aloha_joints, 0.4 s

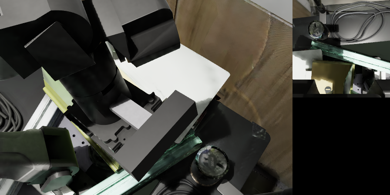R joints -29 51 59 -86 12 62, 104 -57 171, 6 -28 -96, -100 4 -7, 32. Camera 4 -207 586, 36 29 -89, 64 -77 1
[-0.511, 0.898, 1.025, -1.506, 0.217, 1.083, 0.43]

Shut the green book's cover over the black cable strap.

[-0.333, 1.269, 1.134, -1.493, 0.356, 1.352, 0.41]
